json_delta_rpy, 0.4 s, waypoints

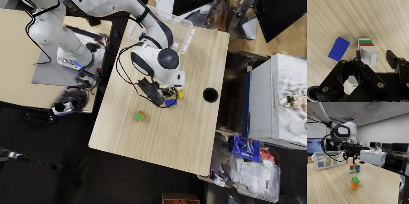R 542 -218 110, -2 1 -100, -75 67 2, 56. Camera 531 -458 876, -3 22 -98, 99 12 0

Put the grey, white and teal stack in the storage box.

{"arm": {"position": {"x": 8.8, "y": -4.9, "z": -24.6}, "rotation": {"roll": -0.6, "pitch": -0.9, "yaw": 0.4}}}
